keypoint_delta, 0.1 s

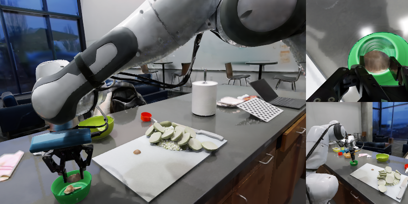R -259 356 484, 1 100 0, -96 1 -27, 44. Camera 429, -1 26 97, 100 4 0

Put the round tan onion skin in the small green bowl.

R490524498459501490536500512
